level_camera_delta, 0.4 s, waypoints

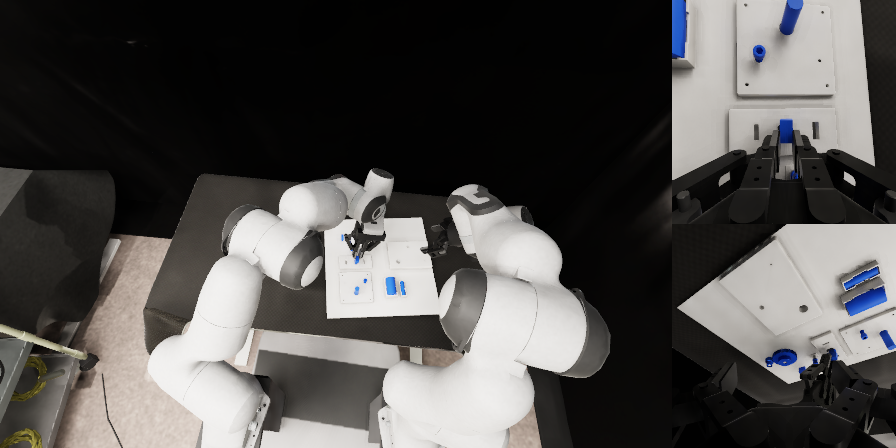R 314 977 551, -50 82 29, -51 0 -86, 85. L 96 1106 564, -17 92 -35, -98 -19 -1, 11. Camera 1156, 1 85 53, 100 -2 0

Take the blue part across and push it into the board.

R500500500500500500501 L505505506500500500489
